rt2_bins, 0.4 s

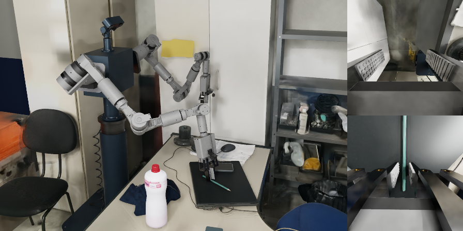R 597 -241 41, 23 -13 -96, -49 -87 0, 21. L 371 443 150, -2 2 -100, 0 -100 -2, 81. Camera 943 -1673 877, -32 88 -34, 94 35 0

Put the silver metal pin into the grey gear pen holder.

0 127 127 135 128 129 128 186 128 128 128 128 128 128 0
